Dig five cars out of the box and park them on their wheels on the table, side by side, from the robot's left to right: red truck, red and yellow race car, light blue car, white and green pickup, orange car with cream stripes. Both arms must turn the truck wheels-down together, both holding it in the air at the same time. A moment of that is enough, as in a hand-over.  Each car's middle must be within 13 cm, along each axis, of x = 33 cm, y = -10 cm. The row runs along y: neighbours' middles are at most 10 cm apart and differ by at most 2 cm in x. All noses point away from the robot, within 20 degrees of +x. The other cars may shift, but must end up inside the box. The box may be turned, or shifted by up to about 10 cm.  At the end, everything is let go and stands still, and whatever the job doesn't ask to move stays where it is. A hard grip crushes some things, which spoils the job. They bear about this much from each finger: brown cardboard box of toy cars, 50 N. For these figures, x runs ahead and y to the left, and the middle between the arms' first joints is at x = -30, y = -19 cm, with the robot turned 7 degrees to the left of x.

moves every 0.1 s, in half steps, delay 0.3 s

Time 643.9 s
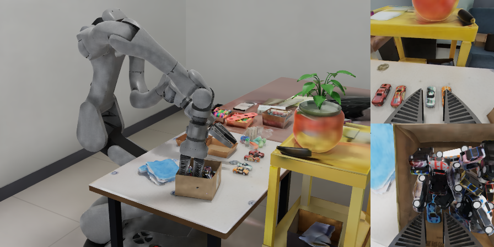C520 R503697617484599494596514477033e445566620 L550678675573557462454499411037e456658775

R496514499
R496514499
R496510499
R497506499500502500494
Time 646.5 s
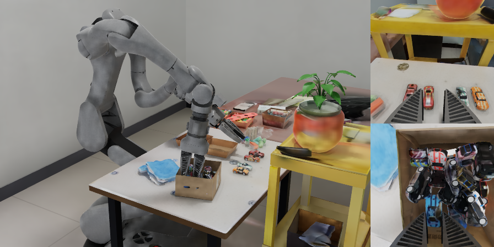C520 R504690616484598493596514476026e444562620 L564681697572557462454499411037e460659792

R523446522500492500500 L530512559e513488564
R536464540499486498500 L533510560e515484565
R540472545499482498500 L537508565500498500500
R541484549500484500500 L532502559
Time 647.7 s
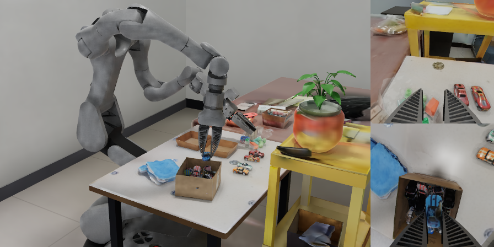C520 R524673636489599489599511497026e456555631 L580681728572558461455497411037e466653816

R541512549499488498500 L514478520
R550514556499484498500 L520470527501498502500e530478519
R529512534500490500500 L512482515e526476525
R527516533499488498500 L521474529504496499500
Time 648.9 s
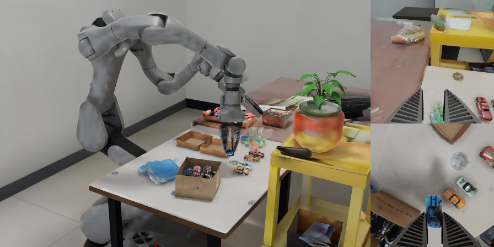C520 R548680660499599484596506528026e473564648 L590666742571561466458499409037e479643822

R543534548499462496500 L504500505
R540532545499462496500 Le504478528
R537530542499462498500 Le506470534
R534528541499462498500 L505502509
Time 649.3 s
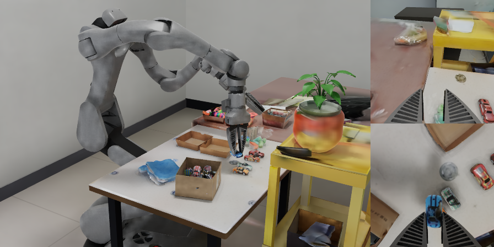C520 R557685667506598483587503549026e477570654 L591665744571562468458500409037e481640825

R517520528500476500500
R513518525500480500500 Le505468532
R519516523499476498500 Le509458542
R515516524499476498500 L503498509
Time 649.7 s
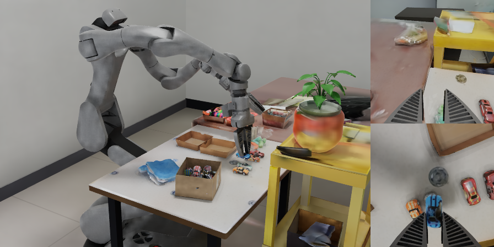C520 R563690673511598484573503568026e479576659 L591665743571562467459500409037e482637828

R512514517499478498500
R511512513499482498500 L497502497e506468528
R506512511498484501500 L497502497e507462531
R505510509498486501500 L505498507
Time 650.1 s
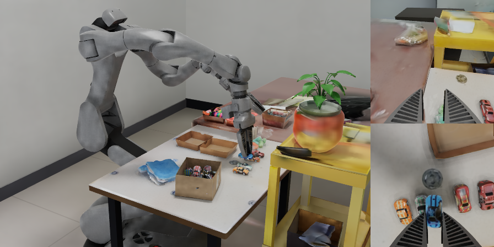C520 R567692677516598486561502579026e480580662 L591665744571562468459500409037e483633832

R505510509500488500500
R502508506500492500500 L497502497
R501510504498490501500 Le505472519
R504510505497486499500 Le505472519
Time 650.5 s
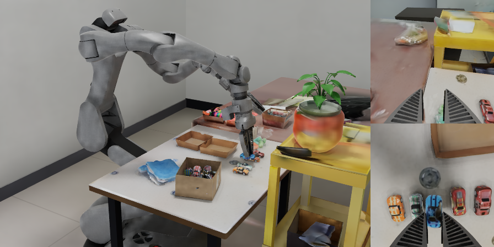C520 R569693679518598487553502585026e480582664 L591665744571562468459500409037e484629835

R502510506500488500500 L504496505
R497506503500494500500e499514498
R498504501
R496506495
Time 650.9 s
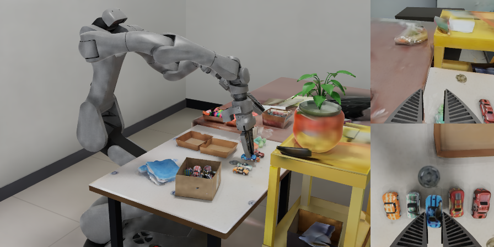C520 R570694680519597488547502588026e480584664 L591665744571562468459500409037e485627836

R499504498
hold
hold
hold
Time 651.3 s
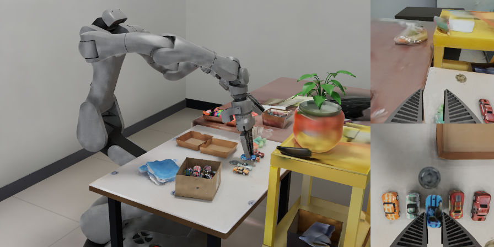C520 R570694680520597488546502589026e480585664 L591665743571562467459500409037e485627837

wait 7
R504510499
R508522499
R503526501
R498524505
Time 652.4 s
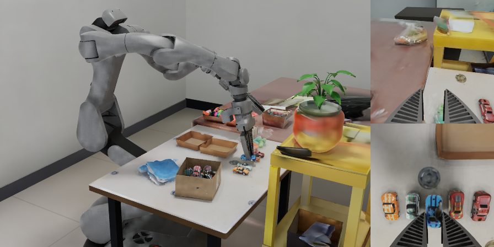C520 R571695680520597488547502588026e480586664 L591665743571562467459500409037e485626837

R499512503499498503514e500522511
R498504501499498503509e498516507
R498500507500498500506e499504496
Re498498490
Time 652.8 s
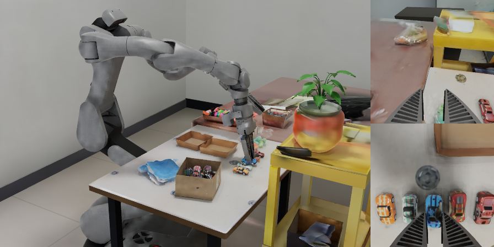C520 R571699679519597487547503588029e480591666 L591665743571562467459500409037e485626837

R496484495
R496464499
R489446506
R482436509
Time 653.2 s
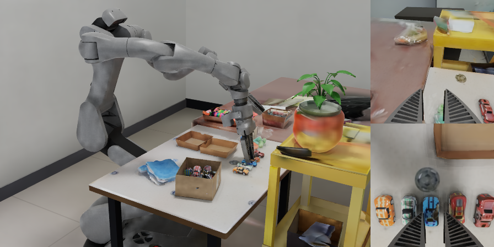C520 R570699681519597487546503589035e480590666 L591665743571562467459500409037e485626837

R476426515
R471420521
R475430520
R482442515e486458473
